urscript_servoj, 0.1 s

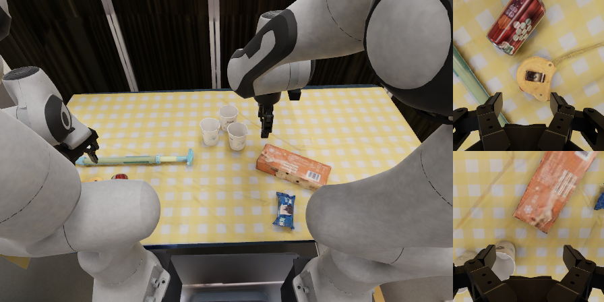R joints -11 -10 34 -148 8 140 58, 404 -85 162, 0 0 -100, -100 -6 0, 85. L joints 10 -15 30 -167 16 154 96, 274 448 95, 0 0 -100, -89 45 0, 61. Camera -196 -2 739, 65 3 -76, 4 -100 -1
servoj([-0.1961, -0.1691, 0.5996, -2.5801, 0.1433, 2.4367, 1.0114]) # right
rq_move(1) # right
servoj([0.1832, -0.2542, 0.5231, -2.9166, 0.2827, 2.6822, 1.6826]) # left
rq_move(71) # left

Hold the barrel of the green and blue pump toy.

rq_move(0) # right
servoj([0.1538, -0.1958, 0.4936, -2.8369, 0.2025, 2.6519, 1.5571]) # left
rq_move(90) # left
